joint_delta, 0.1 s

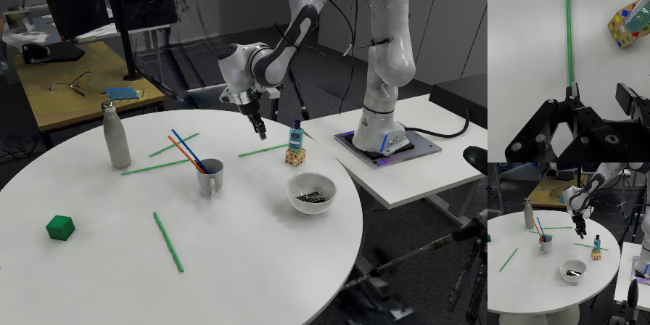R joints -26 14 13 -129 -8 122 -4, 429 -116 104, -35 -1 -94, 5 100 -3, 51. Camera 940 903 772, -33 -75 -57, -92 40 0

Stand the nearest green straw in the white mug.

R495578489573482460470501
